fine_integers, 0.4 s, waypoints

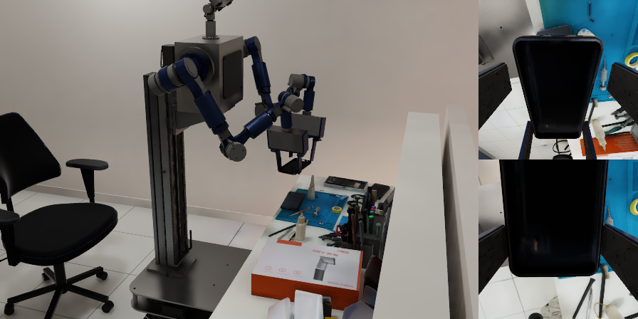R 398 -33 164, 4 21 -98, 98 -19 0, 79. L 421 74 182, -4 -20 -98, 98 -20 0, 86. Base. Camera 803 -1847 876, -30 89 -34, 95 32 0
39763,-3299,16421,-23175,-19058,-2502,7920,42144,7383,18222,23227,18977,-2467,8594,0,0,0

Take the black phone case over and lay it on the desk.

39772,-3325,16416,-23176,-19057,-2502,6816,42114,7046,16683,23240,18977,-2495,8600,-1,-1,0
